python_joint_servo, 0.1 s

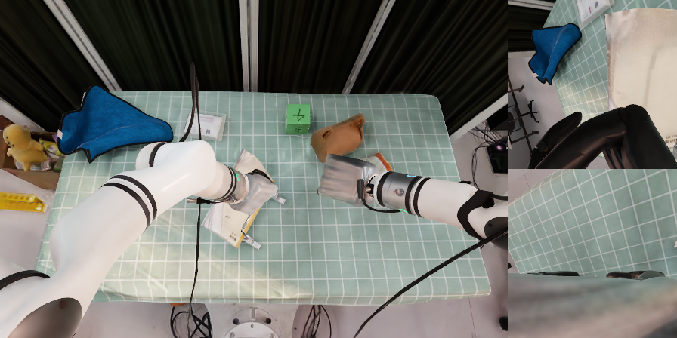R joints 41 -54 70 -98 113 46 -228, 402 -188 240, -10 -33 -94, 29 89 -34, 28, tips -16 98 120, -30 121 141, -35 81 90, -47 85 70, -64 83 60. L joints -124 -65 27 -75 158 40 -38, 434 56 212, 32 65 -68, -32 -61 -73, 23, tips 31 96 115, 54 118 134, 46 80 79, 61 79 68, 78 78 56. Camera 210 7 847, 38 0 -93, 3 -100 1
right.servo_j([0.719, -0.950, 1.220, -1.709, 1.966, 0.808, -3.971])
right.gripper.move(0.028)
right.move_thumb(-0.016, 0.098, 0.120)
right.move_index(-0.030, 0.121, 0.141)
right.move_middle(-0.035, 0.081, 0.090)
right.move_ring(-0.047, 0.085, 0.070)
right.move_little(-0.064, 0.083, 0.060)
left.servo_j([-2.172, -1.130, 0.480, -1.307, 2.757, 0.702, -0.665])
left.gripper.move(0.023)
left.move_thumb(0.031, 0.096, 0.115)
left.move_index(0.054, 0.118, 0.134)
left.move_middle(0.046, 0.080, 0.079)
left.move_ring(0.061, 0.079, 0.068)
left.move_little(0.078, 0.078, 0.056)

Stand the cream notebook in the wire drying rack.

right.gripper.move(0.035)
right.move_thumb(-0.016, 0.098, 0.119)
right.move_index(-0.030, 0.121, 0.140)
left.servo_j([-2.226, -1.056, 0.521, -1.249, 2.785, 0.833, -0.715])
left.gripper.move(0.029)
left.move_thumb(0.030, 0.096, 0.115)
left.move_index(0.054, 0.117, 0.134)
